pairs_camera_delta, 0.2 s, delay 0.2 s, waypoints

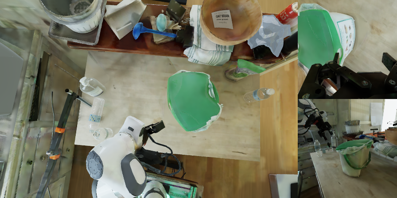R 21 113 735, 48 -17 86, -79 34 50, 88. Camera 995, 0 -14 -99

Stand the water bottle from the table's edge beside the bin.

position x=-75 y=+24 z=-2 rotation rx=+0.5 ry=-12.1 rz=-5.2
